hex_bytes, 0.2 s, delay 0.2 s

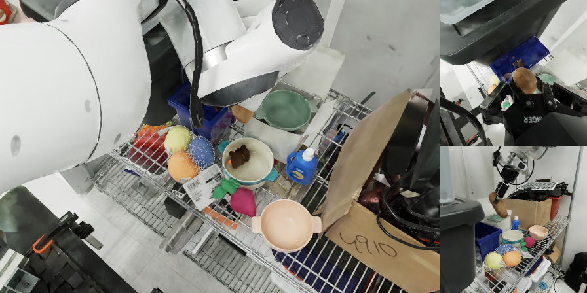R 42 596 515, -15 86 49, 96 1 28, 50. Camera 856, 0 86 51, 100 0 0

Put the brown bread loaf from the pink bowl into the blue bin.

985868962765A8F9FEE07
